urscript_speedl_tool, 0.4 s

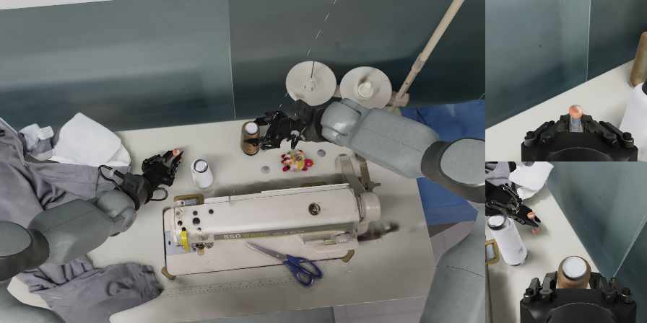R 19 1223 498, -67 72 20, 28 0 96, 49. L -172 1276 463, 42 54 73, 87 1 -50, 17. Camera 1316, 0 95 32, 100 0 0

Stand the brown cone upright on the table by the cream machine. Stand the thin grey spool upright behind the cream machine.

speedl(in_tool([-0.006, 0.001, 0.007, 0.00, 0.00, 0.00]), a=5) # right
rq_move(239) # right
speedl(in_tool([-0.011, 0.001, 0.007, 0.00, 0.00, 0.00]), a=5) # left
rq_move(255) # left
